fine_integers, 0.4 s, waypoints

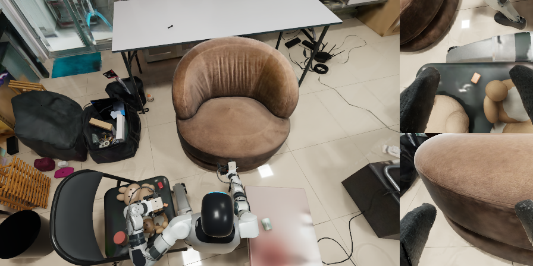R 434 -73 426, 89 38 -23, 36 -92 -15, 74. L 109 260 609, 42 -50 -75, -90 -35 -27, 62. Camera -171 46 1637, 56 3 -82, 5 -100 -1
43359,-7304,42592,-22139,-2796,-16908,7440,10898,26006,60942,22341,-16987,10275,6228

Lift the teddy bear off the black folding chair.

43359,-7304,42594,-22138,-2796,-16907,7440,2022,26257,54763,21573,-18327,6262,6140
